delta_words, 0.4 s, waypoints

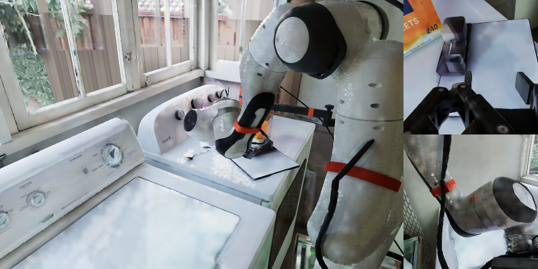R 183 518 916, 64 58 51, 49 21 -85, 57. Camera 606, 0 44 90, 100 0 0

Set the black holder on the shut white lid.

R right 32 up 2 away 115 tipnear 11 cw 7 tipright 6 open 1
